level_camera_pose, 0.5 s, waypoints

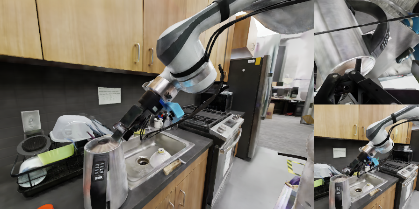R -103 162 329, -61 73 -30, -8 -43 -90, 79. Camera 558, 1 17 99, 100 -3 0
R474541332439573470492457410079

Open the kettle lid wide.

R463539342473594480483475405084
